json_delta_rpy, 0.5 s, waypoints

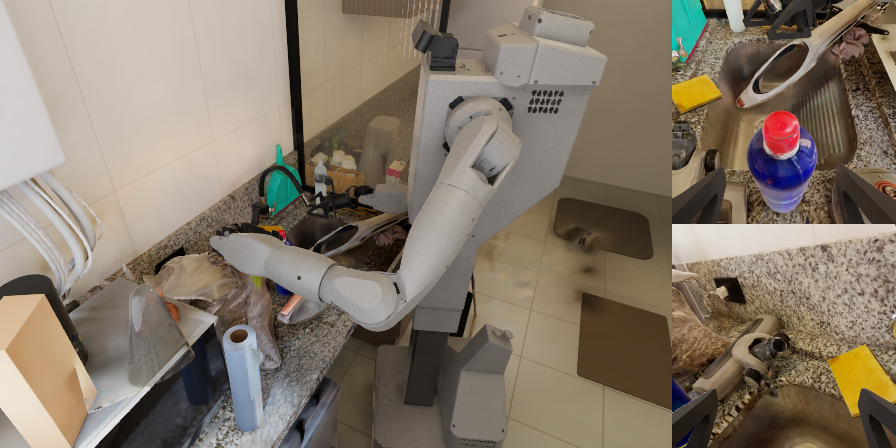R 477 -180 415, 95 27 -15, 23 -94 -24, 89. L 551 111 491, -34 -80 -50, -92 39 0, 68. Camera 261 1120 1244, 7 -82 -56, -100 -9 0

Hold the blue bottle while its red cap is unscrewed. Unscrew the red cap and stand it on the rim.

{"right": {"position": {"x": -35.2, "y": 126.9, "z": -81.9}, "rotation": {"roll": -11.6, "pitch": -8.3, "yaw": 34.0}}, "left": {"position": {"x": -1.1, "y": -2.1, "z": -0.8}, "rotation": {"roll": -0.3, "pitch": -0.3, "yaw": 0.1}, "grip": 0.75}}
